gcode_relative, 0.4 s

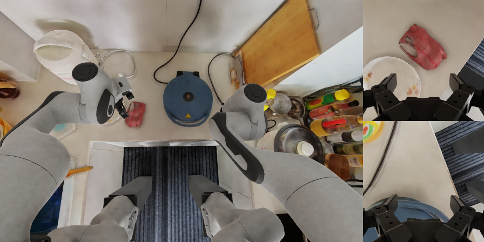R 451 -254 181, 0 1 -100, -91 42 1, 85. L 508 231 189, 1 -1 -100, -86 -51 0, 85. Camera 270 -8 921, 22 -7 -97, -2 -100 6

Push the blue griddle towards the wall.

T1 G91 G1 X0.5 Y-0.4 Z-2.3 A0.2 B-0.1 C0.0 S84.9
T2 G91 G1 X-0.4 Y-2.5 Z-1.6 A-0.2 B0.0 C-0.1 S84.7
